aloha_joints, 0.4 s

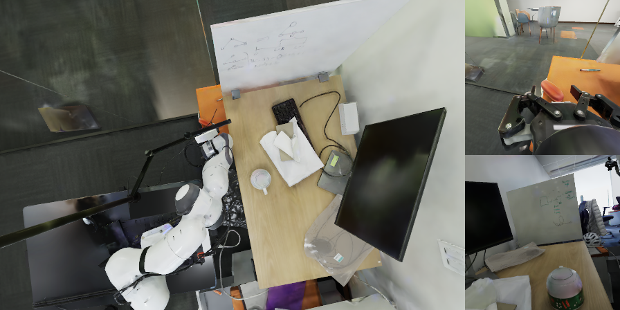R joints 32 88 29 -80 100 150 7, 253 636 -104, -23 86 -47, 97 25 -1, 88. Camera 401 348 1142, 0 4 -100, 99 -17 -1
[0.566, 1.535, 0.511, -1.388, 1.743, 2.624, 0.116, 1.00]

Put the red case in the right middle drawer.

[0.707, 1.638, 0.432, -1.185, 1.739, 2.580, 0.221, 1.00]
